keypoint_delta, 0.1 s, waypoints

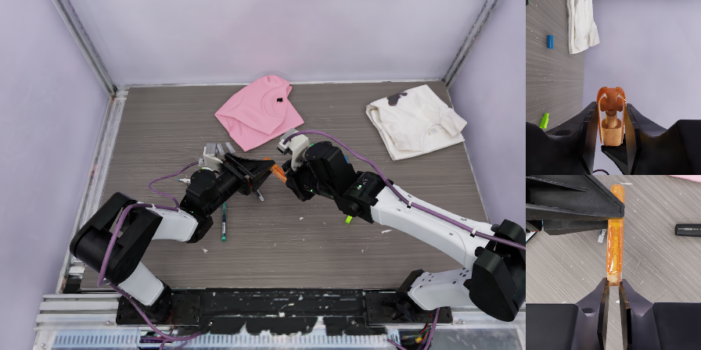R 41 787 428, -57 58 57, 71 0 71, 12. L -14 794 476, 67 8 74, 5 -100 6, 25. Camera 966, -3 87 49, 100 3 0

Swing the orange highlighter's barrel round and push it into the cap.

R501501499490498492508498510 L496499504497528500500479502
